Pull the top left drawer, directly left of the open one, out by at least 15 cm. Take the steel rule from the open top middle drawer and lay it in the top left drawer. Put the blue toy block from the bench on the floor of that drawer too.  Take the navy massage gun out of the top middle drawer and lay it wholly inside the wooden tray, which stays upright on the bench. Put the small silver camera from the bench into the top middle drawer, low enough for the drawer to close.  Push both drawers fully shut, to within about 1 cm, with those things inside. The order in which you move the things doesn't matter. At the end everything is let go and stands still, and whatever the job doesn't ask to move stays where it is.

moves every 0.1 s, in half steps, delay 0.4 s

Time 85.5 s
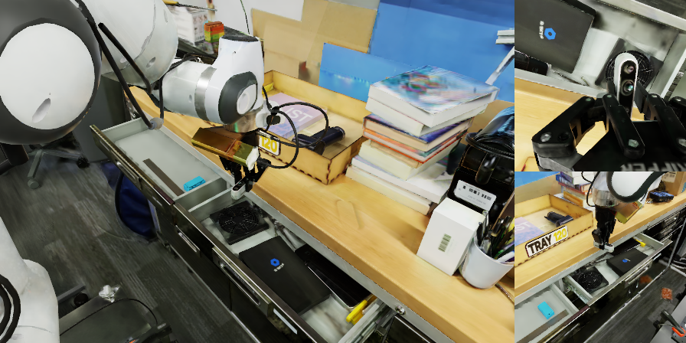C537 R489638416500600502416499555024e440524316

R507622541500510502490
R511596540
R512566538
R510546537
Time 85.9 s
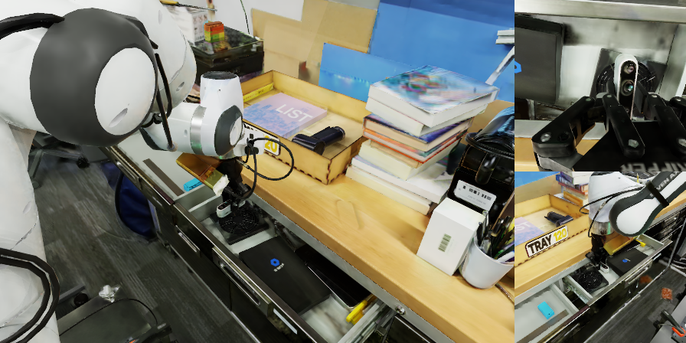C537 R480657419502600501431500573024e448528323

R508528533
R506516531
R507508529500502496524
R509506527499502496524
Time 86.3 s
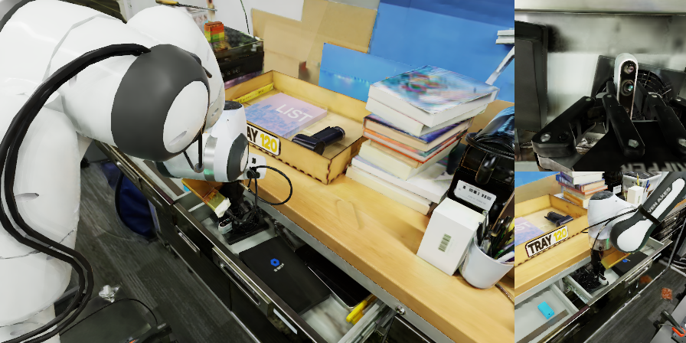C537 R480675420499600501434499575024e459535330

R509506525499500496524
R506508521499500496517
R503508512498500498509
R501508504
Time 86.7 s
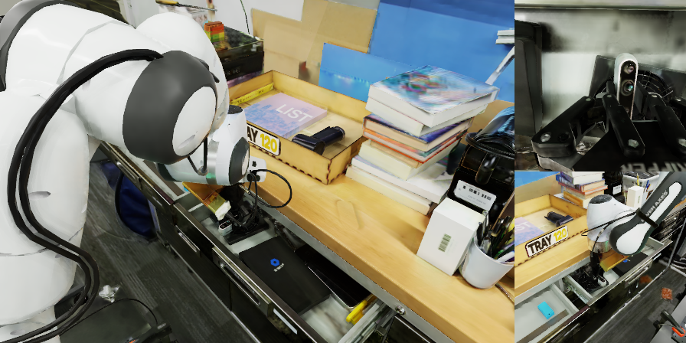C537 R481676421499600502435498576028e460536332

R502504498
R502500496
R501496494
R499496496
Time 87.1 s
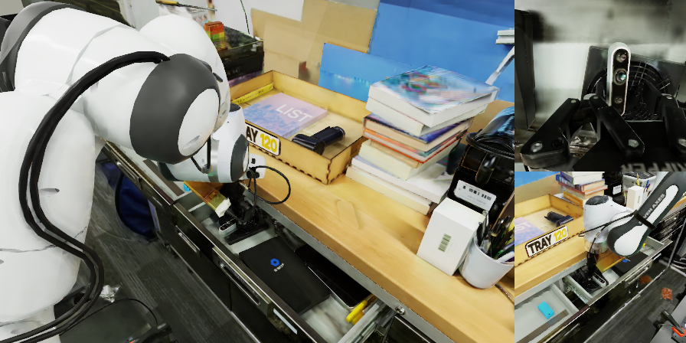C537 R481677425501600502435499576048e461537334

R499496496
R499496496
R499496496
R498496498
